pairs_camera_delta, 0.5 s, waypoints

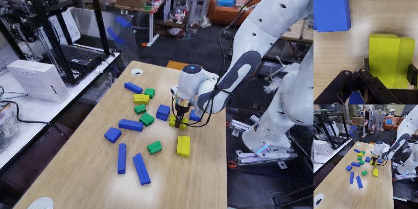R 120 95 839, -5 69 72, -33 67 -66, 55. Camera 686, 5 -69 -72

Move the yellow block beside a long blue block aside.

position x=+0 y=+2 z=-1 rotation rx=-0.1 ry=-0.1 rz=-0.1 grip=-40
